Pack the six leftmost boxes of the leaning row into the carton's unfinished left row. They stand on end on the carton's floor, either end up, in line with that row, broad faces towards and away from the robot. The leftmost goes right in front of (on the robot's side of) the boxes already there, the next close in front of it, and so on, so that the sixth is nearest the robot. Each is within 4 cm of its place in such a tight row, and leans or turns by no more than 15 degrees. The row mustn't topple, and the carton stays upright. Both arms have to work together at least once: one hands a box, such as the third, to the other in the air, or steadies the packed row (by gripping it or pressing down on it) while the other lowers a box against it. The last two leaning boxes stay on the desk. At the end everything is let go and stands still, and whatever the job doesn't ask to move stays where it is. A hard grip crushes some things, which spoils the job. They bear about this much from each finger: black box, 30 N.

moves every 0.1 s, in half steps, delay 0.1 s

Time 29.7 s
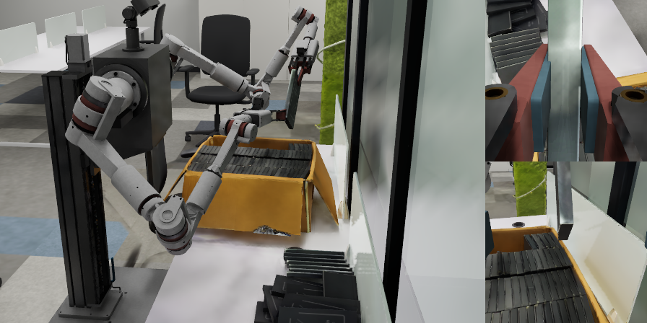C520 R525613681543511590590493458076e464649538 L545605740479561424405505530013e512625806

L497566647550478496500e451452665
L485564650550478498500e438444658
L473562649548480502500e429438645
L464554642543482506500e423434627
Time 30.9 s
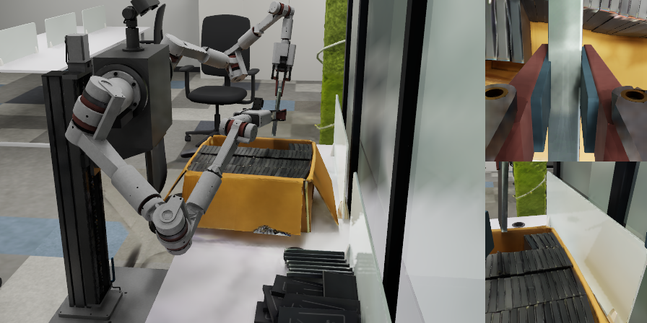C520 R525613681543511590590493458076e464649538 L534627795489594469401489504013e485603858

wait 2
L506522495e496510500
L521580486498498500500e488534503
L530648479498496500500e476562506
L524694480e464576507
L507706483502502500500e459576508
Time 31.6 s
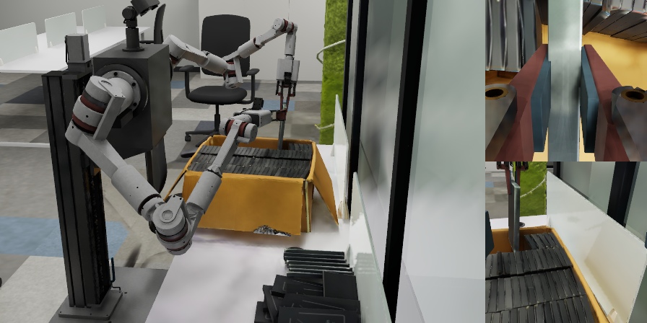C520 R525613681543511590590493458076e464649538 L540648791491594468400491503013e482610859

L491680489e459564508
L486616495502502500500e470540505
L488548499e486516503
L496510500
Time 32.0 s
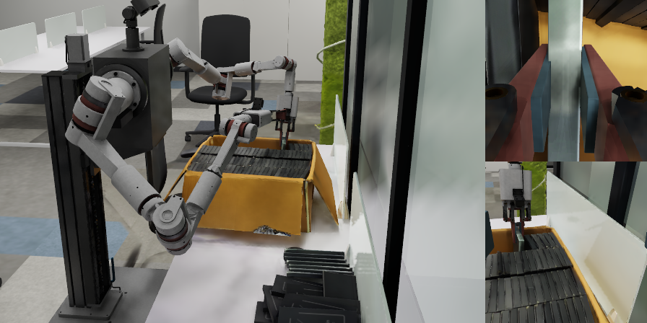C520 R525613681543511590590493458076e464649538 L538679789491595469400492504013e475622860

hold
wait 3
L504502500500500498500
Re490530523 L504504500
Re489538531 L504502500500500496500
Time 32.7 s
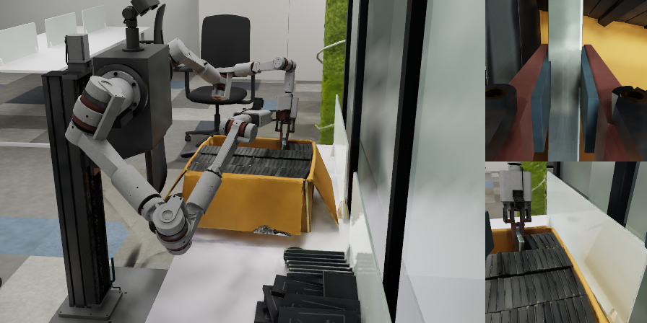C520 R525612681543511590590493458076e464649538 L539679789492595469400493504013e475622860

L502502500
L500504502
L500504500
Re489532529 L500504500
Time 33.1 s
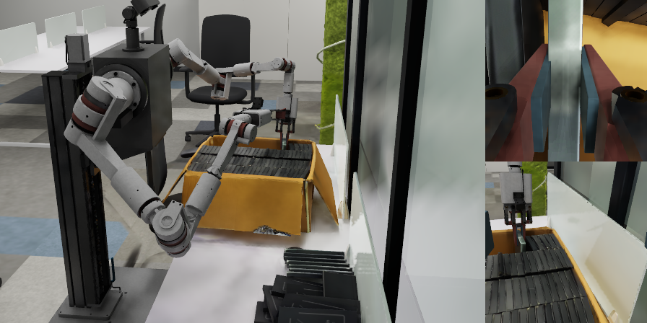C520 R525612681542510590591493458076e463653541 L540680789493595469400494504013e474622860

Re489534531 L500506500
L500506500
L500504500
L500504500
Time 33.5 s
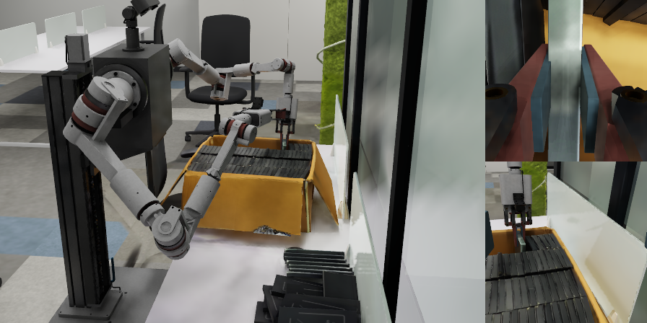C520 R525612681542510590591493458076e462656544 L540681789494595469400495504013e474622860

Re492522521 L500506500
Re492522521 L500506500
L500504500e500490504
L500504500e500490504
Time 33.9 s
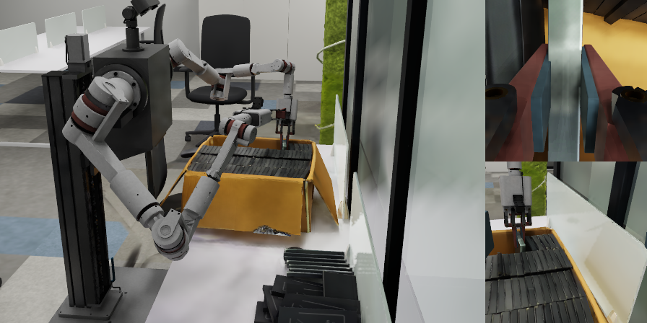C520 R525612681543510590590493458076e461658546 L540682788494595468400495504013e473623860

L500506502
L500504500
Re495514514 L500504500
Re495514514 L500506500
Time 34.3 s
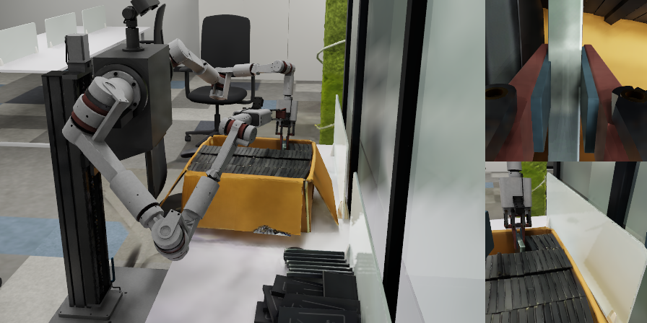C520 R525612681543510590590493458076e461659546 L540682789494595469400495504013e473622861

L500506500
L500500500
L500500500
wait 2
R500500500520504540500 L498502500500500500514
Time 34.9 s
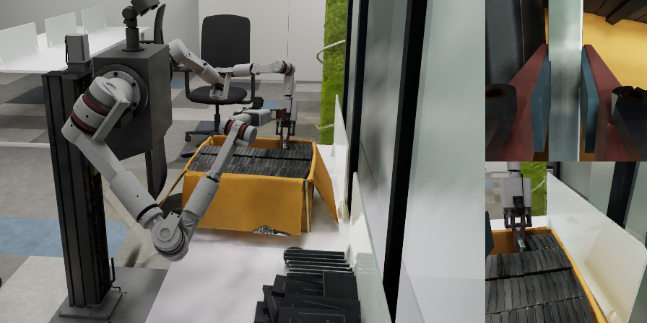C520 R525612681543510590590493458076e461660548 L540683789494595468400495504013e473622861

R500500500540510583500 L496500500500500500506
R500498502525506552500
R498496502525506550500
R500500500540510583500
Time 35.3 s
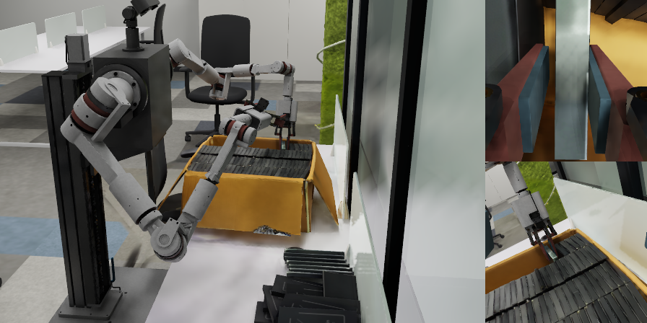C520 R525612681543511590578545457076e458666556 L540683789494595469400495504019e473622861

R498500500546510592500e480544568
R500498500544510592500e481542574
R500498502545510594500
R500494502546512592500
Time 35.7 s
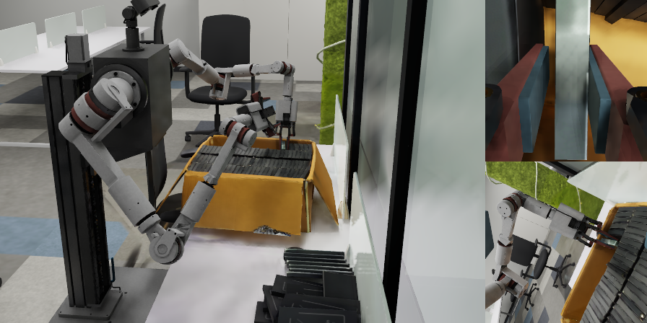C520 R525612681542511590522595478076e455672567 L540683789494595469400495504019e473622861

R498496502527508552500
R498498500505502510500
hold
hold
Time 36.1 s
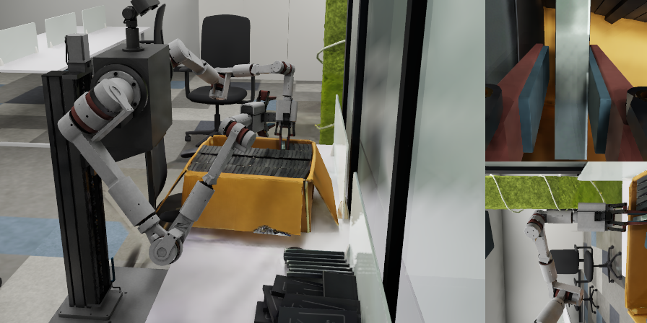C520 R525612681543511590498599489076e454675573 L540683789494595469400495504019e473622861

hold
R502512504498500502500e500500502
R509542515491500509500e505500506
R515584529482502518500e511498513
R517622537472504527500e516496519
R517658535463508531500e520494522
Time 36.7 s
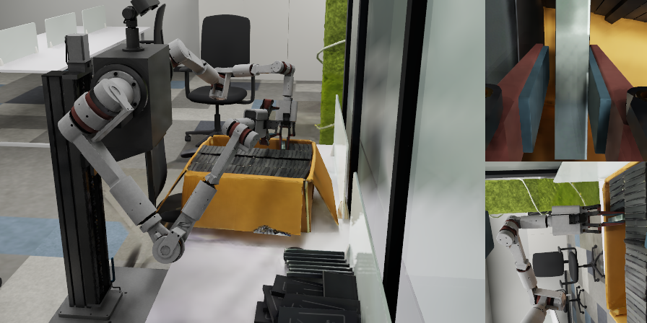C520 R528626685543524587489597479076e456675575 L540683789494595469400495504019e473622861

R518680526457512534500e524492524
R515696509449518535500e527490528
R511700487443524533500e529488532
R509692461440530529500e529488532
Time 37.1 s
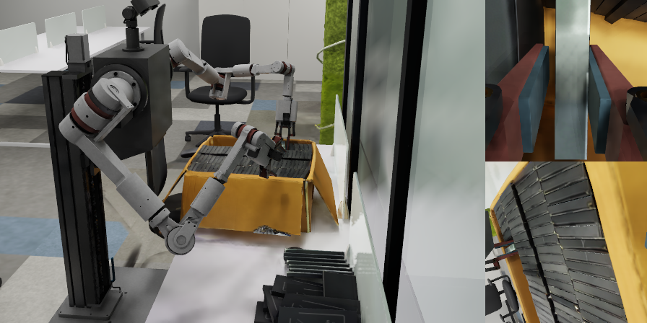C520 R532671687540568562457573448076e462672581 L540683789494595469400495504019e473622861

R508676435440534523500e529486532
R510650413439538515500e529484530
R511616399440540507500e529484530
R513582394444540501500e527484530
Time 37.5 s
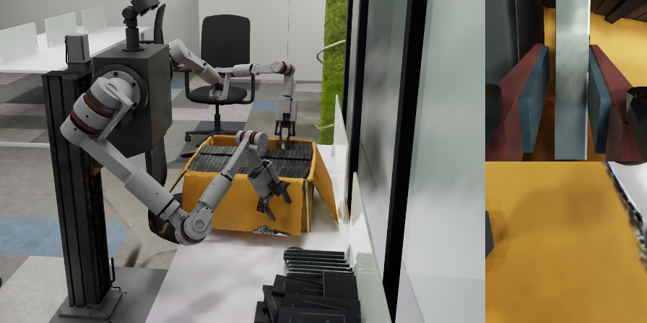C520 R534701671541589519434543438076e467670586 L540683789494595469400495504019e473622861

R515552396449540494500e525484528
R514526406457536490500e520486522
R511508423465528487500e516488517
R507500445475520488500e511490511
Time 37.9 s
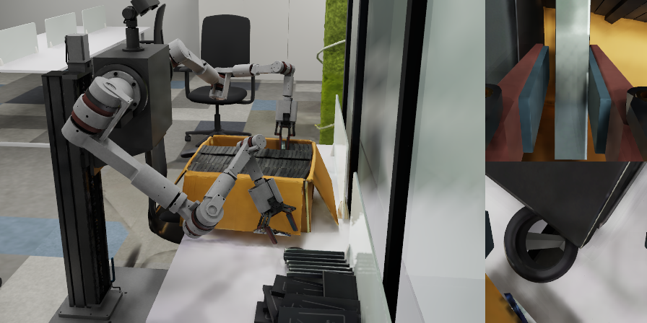C520 R537711647544585472418526449076e471667592 L540683789494595469400495504019e473622861

R503498470485512493500e507494507
R501498490496504496500e502498502
hold
hold
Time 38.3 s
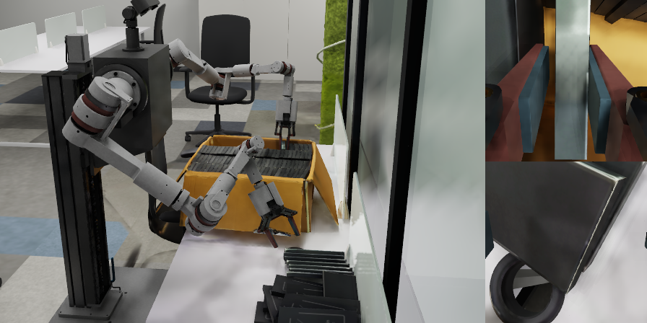C520 R537711644545582464416525451076e473666593 L540683789494595469400495504019e473622861

hold
hold
R505520486e493506487
R511558461504500500500e476518458
R510566451e469520451
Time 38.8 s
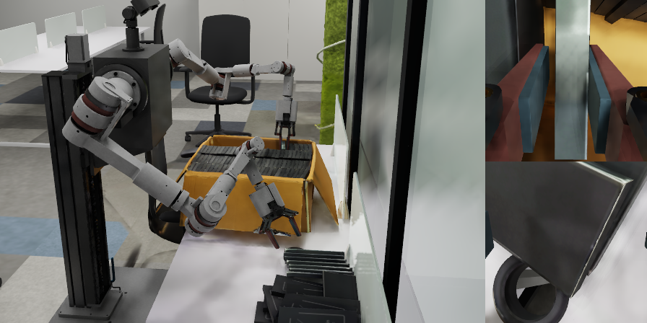C520 R539713642547581466417527451076e472666591 L540683789494595469400495504019e473622861

R501538468e484510473
R499510492
hold
hold
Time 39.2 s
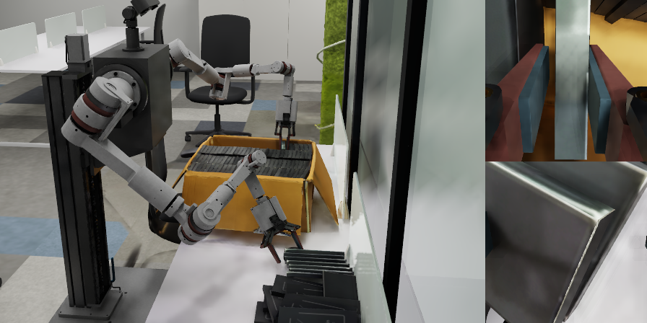C520 R540720637546582466417527452077e468669586 L540683789494595469400495504019e473622861

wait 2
R500502498
R500504498e477518510
R500504498e471522513
R496508498
R498506496
R500500500
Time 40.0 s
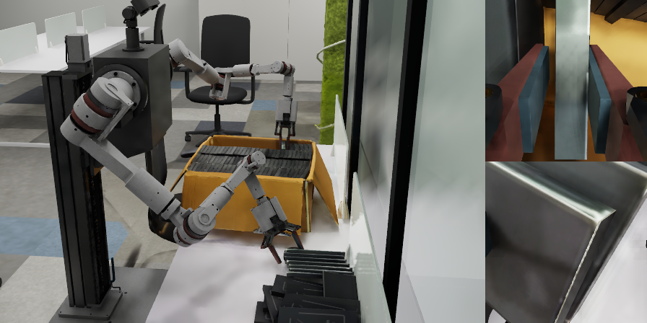C520 R540721636547581466417528452077e465671587 L540683789494595469400495504019e473622861

R500500500
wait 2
R496502498
R492504497
R482504498
R474502500e468522507
R470502501e463526509
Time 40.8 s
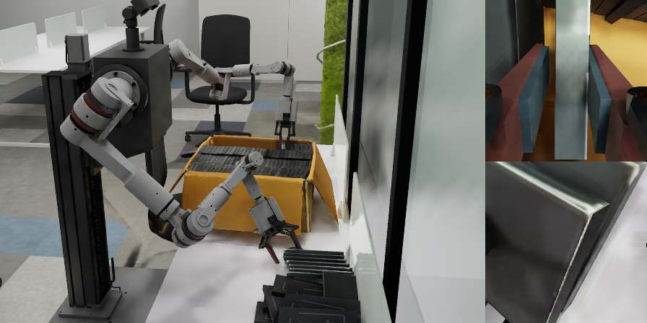C520 R537721636547581466417528451078e463673587 L540683789494595469400495504019e473622861

R466506503
R470504501
R470502501
R470502499e470516503
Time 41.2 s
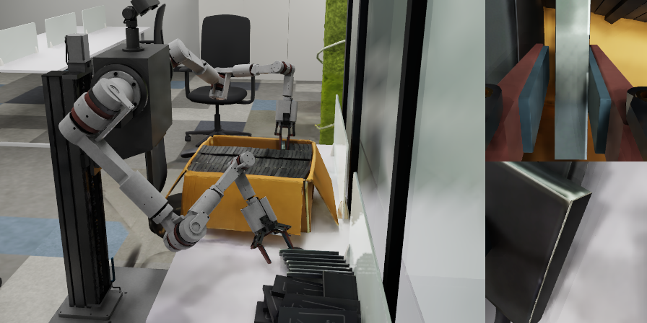C520 R532721637547581466417528452078e458676587 L540683789494595469400495504019e473622861

R470502499e468518507
R482488504507488493500
R497474506515474485500
R496476496516470480494
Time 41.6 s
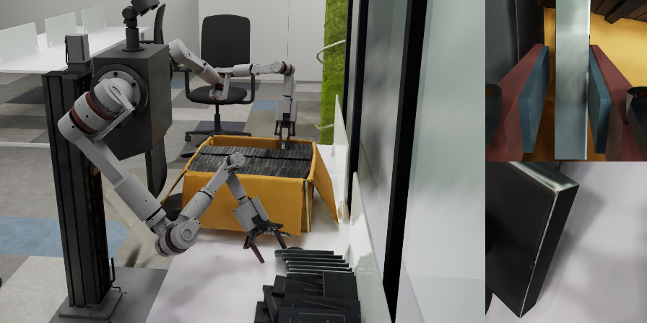C520 R527720637552581472421532448078e451679583 L540683789494595469400495504019e473622861

R491482491515472483494
R489484487515472483488e432502408
R491484489515470483489e425496404
R489486487515472483488
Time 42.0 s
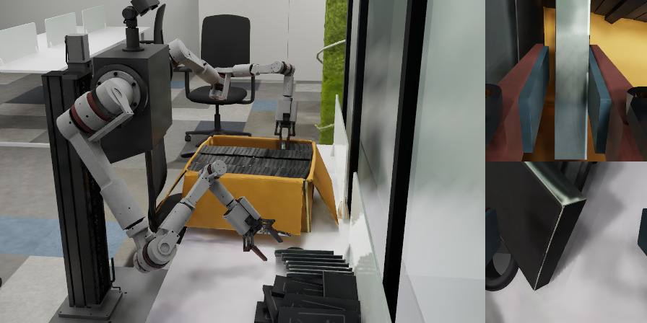C520 R526715638566575496441549436068e440679564 L540683789494595469400495504019e473622861

R489484485515472483490
R489486485515472483488
R491486485515472483490e427460406
R487488485513472483488e426456414
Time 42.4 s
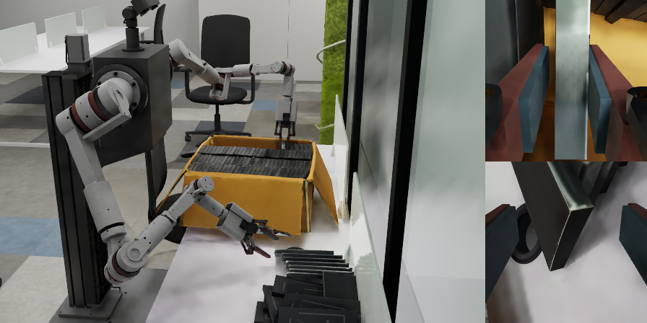C520 R524710637575562524467566433050e426672541 L540683789494595469400495504019e473622861

R488488483515474483491
R493496485507484491494
R497504486
Re494504505
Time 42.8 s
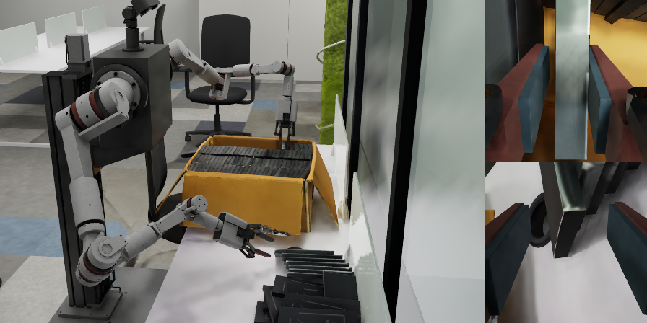C520 R522709635575555536479572434042e417665529 L540683789494595469400495504019e473622861

hold
hold
hold
hold
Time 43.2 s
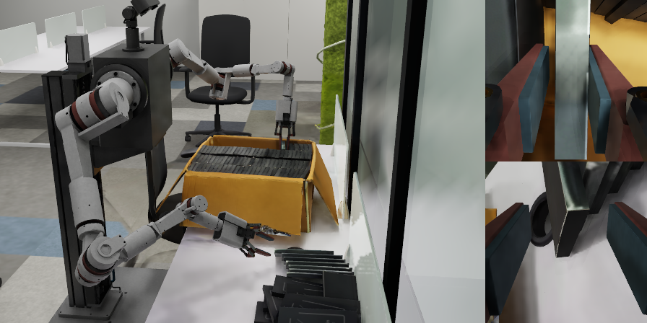C520 R522709635576555536480572433042e416665529 L540683789494595469400495504019e473622861

hold
R507508505501494494494
R513518511503488490494
R509520507501490492500
R511516507499494494493e489510511
R517516511500496496494e494516519
